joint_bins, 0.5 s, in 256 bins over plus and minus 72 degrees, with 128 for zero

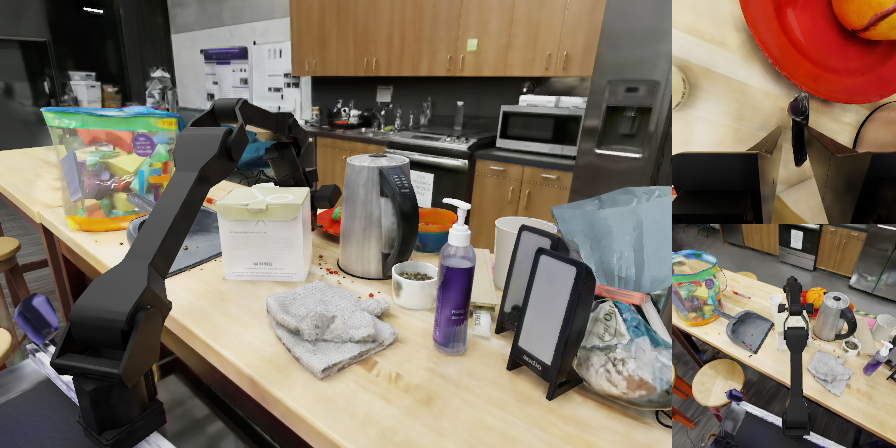R joints 21 147 133 -59 12 7, 538 166 48, 35 -9 -93, 18 -97 16, 16. Camera -163 -399 362, 78 54 -33, 57 -82 -1

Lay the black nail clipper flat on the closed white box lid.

129 116 124 128 129 121 0
